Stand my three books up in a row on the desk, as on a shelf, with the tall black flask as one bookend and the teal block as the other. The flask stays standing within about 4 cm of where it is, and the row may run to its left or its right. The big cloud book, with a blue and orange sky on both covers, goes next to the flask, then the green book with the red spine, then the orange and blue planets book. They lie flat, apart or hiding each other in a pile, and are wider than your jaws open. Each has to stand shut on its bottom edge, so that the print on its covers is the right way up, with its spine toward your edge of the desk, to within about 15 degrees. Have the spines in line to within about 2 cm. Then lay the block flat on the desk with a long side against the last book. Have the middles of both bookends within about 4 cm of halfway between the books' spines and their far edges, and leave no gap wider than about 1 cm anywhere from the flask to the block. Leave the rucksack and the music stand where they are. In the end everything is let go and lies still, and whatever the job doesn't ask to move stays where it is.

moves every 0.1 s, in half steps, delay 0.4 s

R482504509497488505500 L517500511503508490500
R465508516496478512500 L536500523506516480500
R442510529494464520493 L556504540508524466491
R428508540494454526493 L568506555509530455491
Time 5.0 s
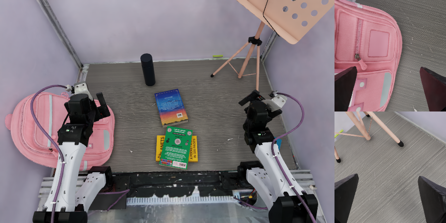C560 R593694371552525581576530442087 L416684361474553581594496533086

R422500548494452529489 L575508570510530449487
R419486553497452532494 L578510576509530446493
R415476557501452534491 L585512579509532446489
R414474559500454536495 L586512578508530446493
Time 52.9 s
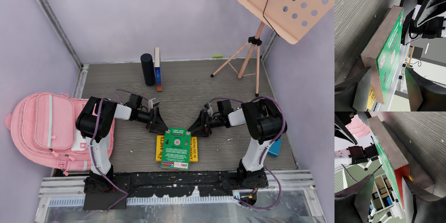C560 R522728353408538502537591484042 L492727356593534488534406498045

R481392564565480518500 L496392556566508468500
R479388541569476519500 L493386530574510470500
R478382516572472521500 L492382507578510470500
R479380476574470522500 L490386470581512474500
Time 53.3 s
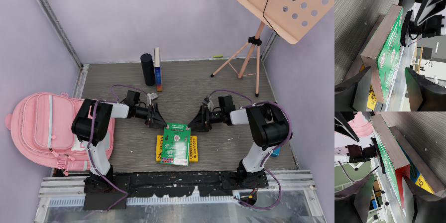C560 R521721357407536506536593502043 L491721361595531493529406482045

R478384451576468523500 L486396439580512476500
R479398426577468521500 L486414417575514480500
R483416410576470519500 L488428409573516484500
R488434400572472517500 L493444404572518487500
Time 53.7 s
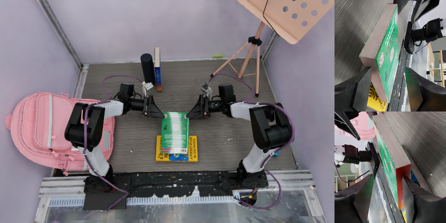C560 R520709366405529510531588535043 L488708367597524504523415452045

R495444396570476513500 L496456403572518492500
R498458394566478511500 L498470402568518494500
R501470393563480510500 L497480404564516497500
R501484397557482507500 L496494411558512501500
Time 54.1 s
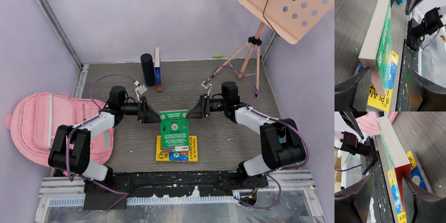C560 R518698359403522509523575563043 L486698356598517507517431429045

R503496403552486504500 L495504417554508505500
R502506413547490501500 L497512427546506506500
R503512420540492500500 L495518435542504506500
R501516436532494499500 L496522446536502505500
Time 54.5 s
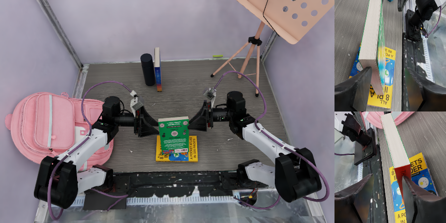C560 R518692344401515506513552585043 L485692340599512503508458410045

R500516446528494498500 L499520454531502505500
R501514462521496499500 L500516469521502502500
R501510471515498501500 L502510479516502499500
R500508487508500502500 L501510494509500500500
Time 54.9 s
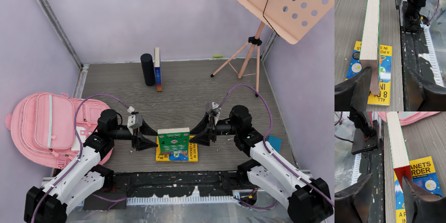C560 R519690330401512502505529595043 L484691327599513501503482402045

R500508496 L502508501507500499500
R500508500 L501508503
R499508502 L502506505
R499508502 L503506504
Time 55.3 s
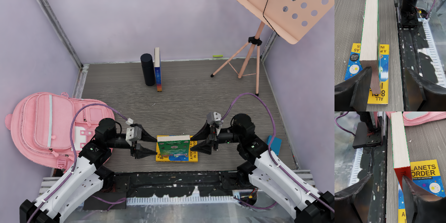C560 R519690323401511499501518598043 L484691321599513499500493400045

R499508502 L503506504
R500508500 L503506504
R500504500 L501506503
R498504499 L501506503
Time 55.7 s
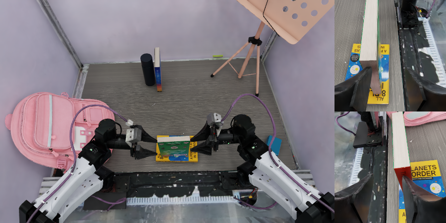C560 R519690322401511499501518598043 L484691320599513499500495400045

R498504499 L500506500
R499504497 L500504500
R500502496 L499504497
R500502496 L499504497
